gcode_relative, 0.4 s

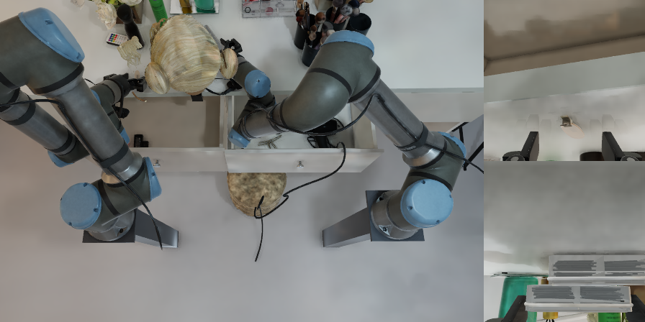R 607 141 39, 73 55 -42, -60 80 0, 87. L 495 411 23, 69 -17 -71, 23 97 -1, 61. Camera -160 16 1117, 30 1 -95, 0 -100 -1

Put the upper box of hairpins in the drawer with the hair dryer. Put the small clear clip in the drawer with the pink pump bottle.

T1 G91 G1 X4.5 Y3.4 Z-2.2 A0.2 B0.1 C0.0 S45.5
T2 G91 G1 X2.6 Y-0.4 Z-3.0 A0.0 B-0.3 C0.1 S18.5
